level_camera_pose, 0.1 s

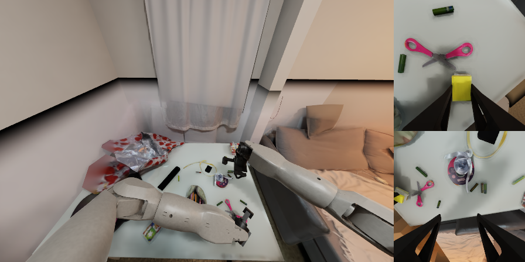R 256 650 419, 0 100 0, 24 0 97, 72. L 209 770 166, 24 95 21, 67 0 -74, 34. Base. Camera 813, 0 61 79, 100 0 0
R564663355500600500524500597072 L552693291524595521567500426034 B500500500

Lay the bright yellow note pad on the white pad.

R564663355500600499524500597074 L554693292525594522567499426030
